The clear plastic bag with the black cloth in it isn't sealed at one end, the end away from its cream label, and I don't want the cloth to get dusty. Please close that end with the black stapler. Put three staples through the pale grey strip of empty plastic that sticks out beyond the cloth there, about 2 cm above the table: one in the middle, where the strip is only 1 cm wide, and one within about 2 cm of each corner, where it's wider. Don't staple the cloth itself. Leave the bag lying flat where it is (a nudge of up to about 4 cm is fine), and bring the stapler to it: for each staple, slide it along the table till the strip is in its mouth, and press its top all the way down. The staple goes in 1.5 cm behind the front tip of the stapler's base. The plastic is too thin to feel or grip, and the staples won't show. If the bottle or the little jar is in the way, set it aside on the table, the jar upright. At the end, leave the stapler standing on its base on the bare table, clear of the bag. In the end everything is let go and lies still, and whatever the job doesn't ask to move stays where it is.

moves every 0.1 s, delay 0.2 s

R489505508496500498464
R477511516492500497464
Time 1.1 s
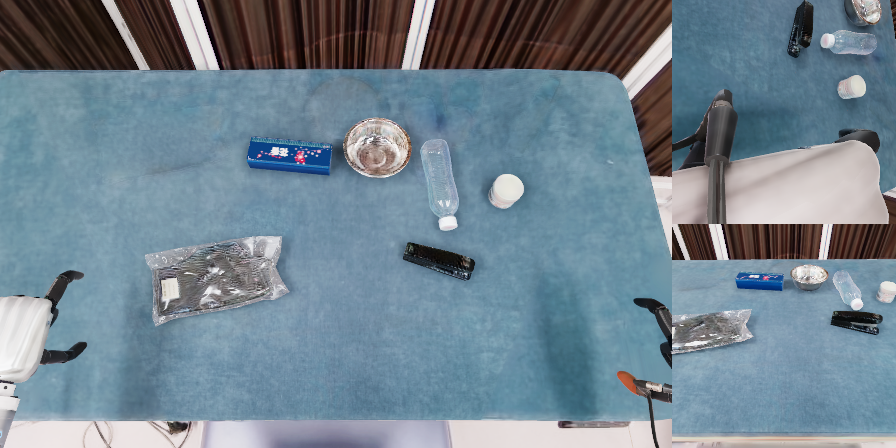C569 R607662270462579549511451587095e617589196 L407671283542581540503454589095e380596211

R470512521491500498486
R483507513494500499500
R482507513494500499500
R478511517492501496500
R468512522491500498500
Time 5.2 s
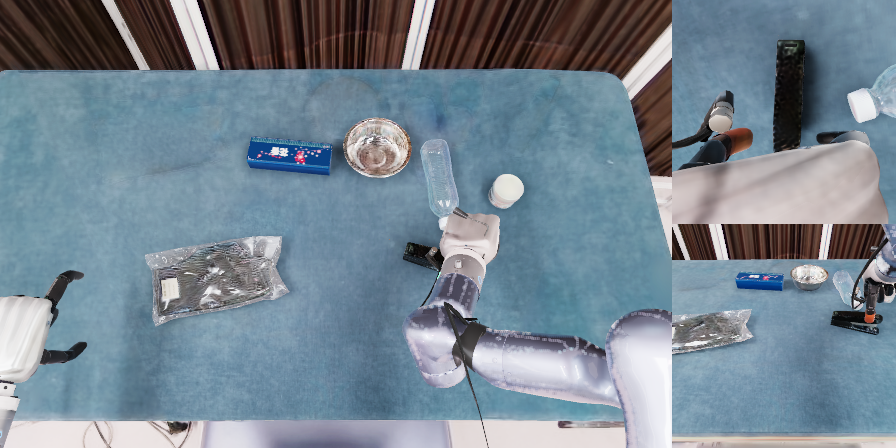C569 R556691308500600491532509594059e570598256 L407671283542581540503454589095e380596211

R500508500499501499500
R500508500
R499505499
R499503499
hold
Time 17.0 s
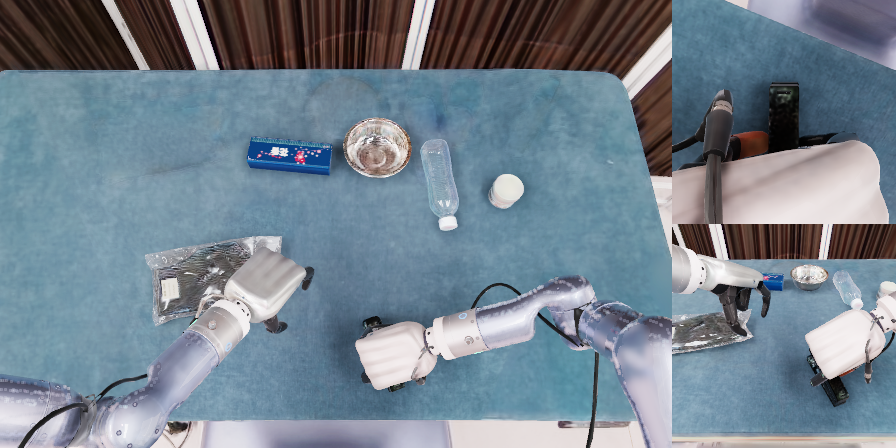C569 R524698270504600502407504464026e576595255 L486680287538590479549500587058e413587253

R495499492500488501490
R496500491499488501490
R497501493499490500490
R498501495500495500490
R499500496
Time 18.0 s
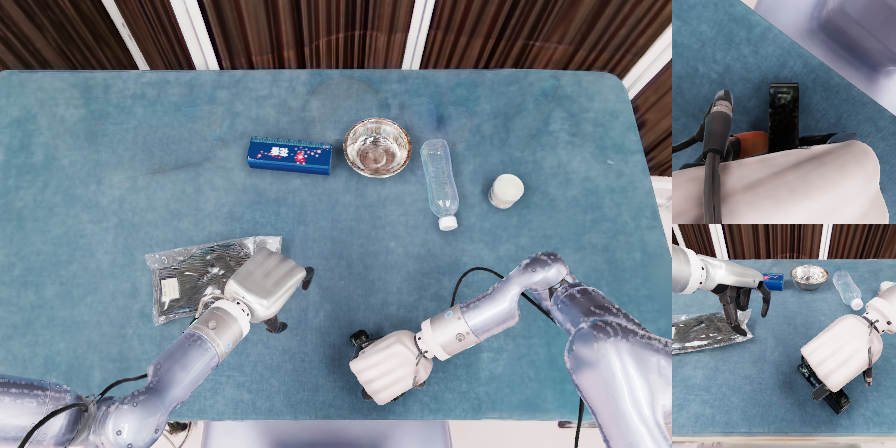C569 R522698266502600502417503445026e569599256 L486680287538590479549500587058e413587253

R500500500500499500538
R500500500500500500527
R499498501500500501507
R499499501
hold
hold
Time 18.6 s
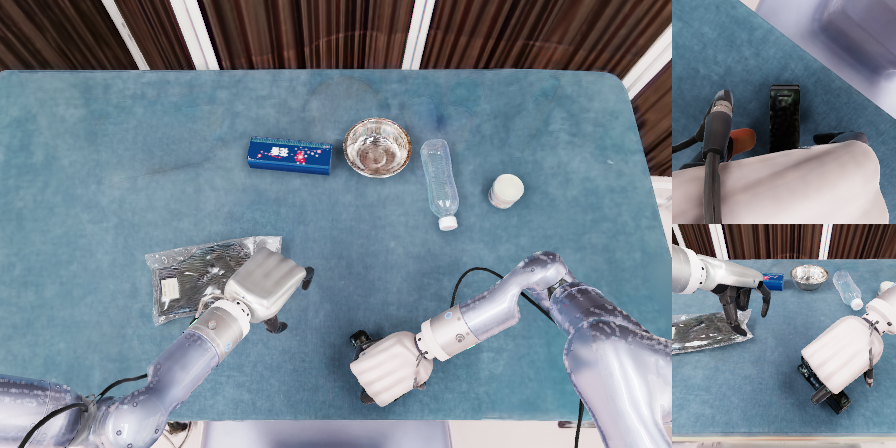C569 R522698266502600502417503444053e569599256 L486680287538590479549500587058e413587254

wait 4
R501487500 L514502494499506500500
R502474500 L527504487499512500500
R502476504 L526504487500512500500
R508477503501502499500 L525505487500511500500
R515474500500504499500 L529506486500513500500
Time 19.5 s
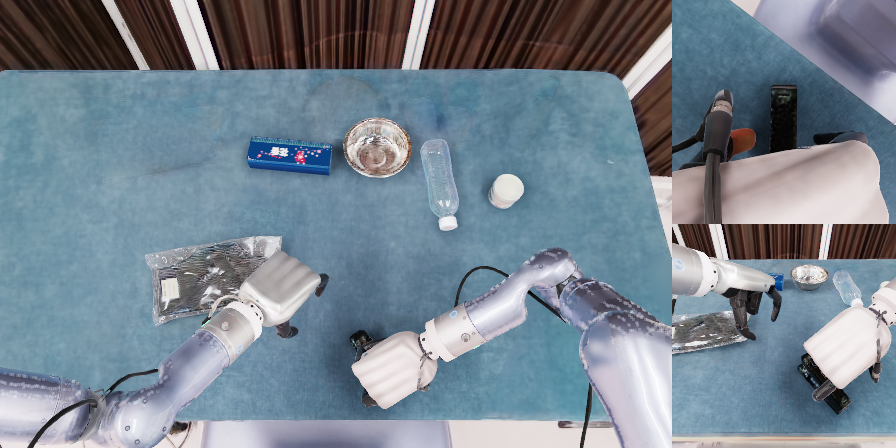C569 R523692265502600502417502444053e570593257 L492681284536590474557501582058e416588255

R514478502501503500500 L526504487500511500500
R522487500501505500500 L524504488500510500500
R531491496500507500500 L526504488500511500500
R534494496500508499500 L526504487500512500500
R532493495500507499500 L526504487500512500500
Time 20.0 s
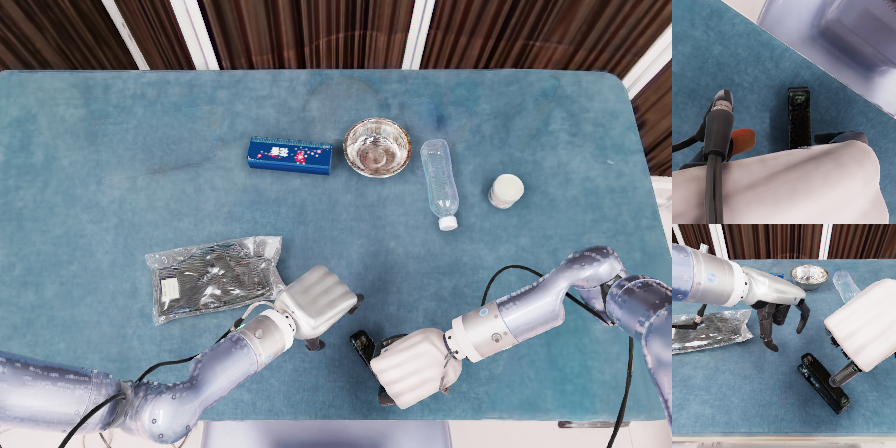C569 R530683265501600502414502449053e577582255 L504683278531590468571501571058e422590257

R534492495499508499500 L528505487500512500500
R533493496499508499500 L527505487500511500500
R533493495500508500500 L515503492500506500500
R532492495500508500500 L505501497
R531493495500507500500
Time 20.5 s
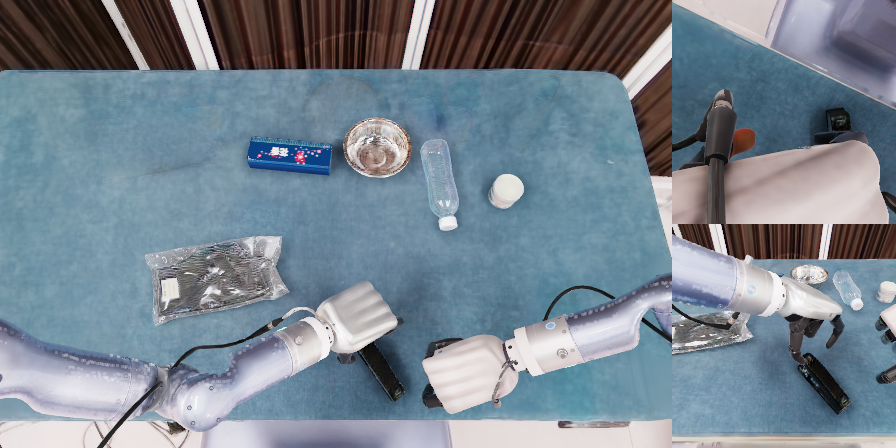C569 R547679263503600502408503461053e587578250 L516685272525590463583501556058e428593258

R518496497500504500500
R516497498500503500500
R515496498500503500500
R517496498500504499500
R513497498500503500500
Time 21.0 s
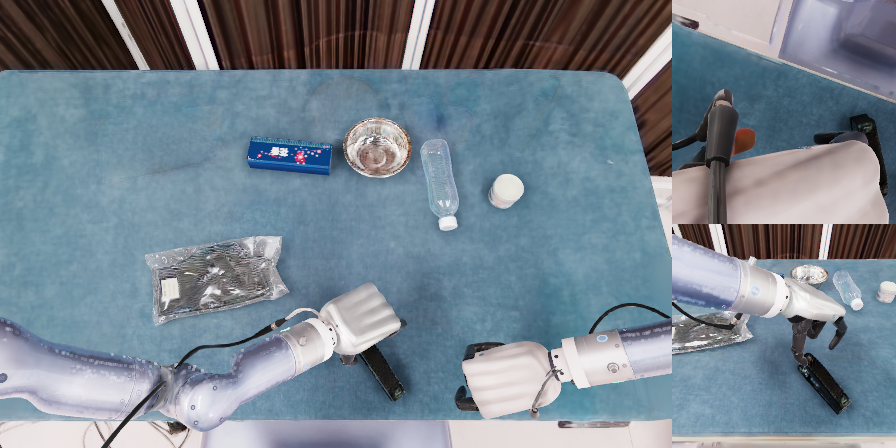C569 R558677261502600502405503469053e594576245 L516685272524590463583500556058e429593258

R510498499500503500500
R509498499
R508498499
R508498499500502500500
R508498498
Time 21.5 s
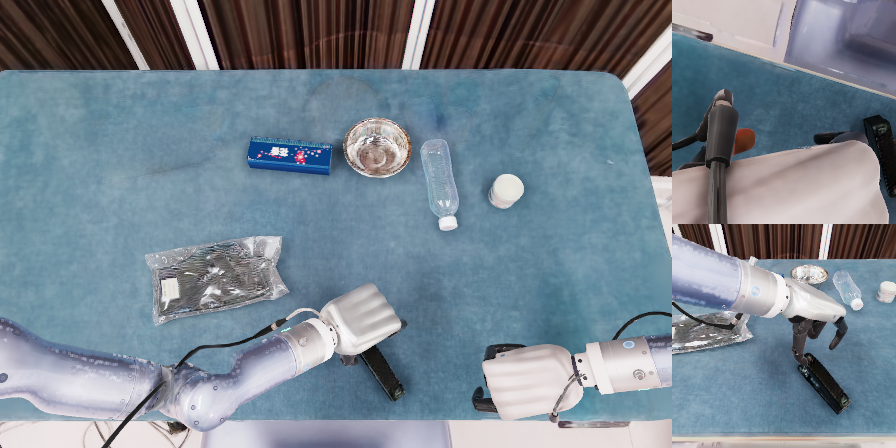C569 R564675260502600502404503474053e596576242 L516685272524590463583500556058e429593258

R507499499
R504499500
hold
hold
hold
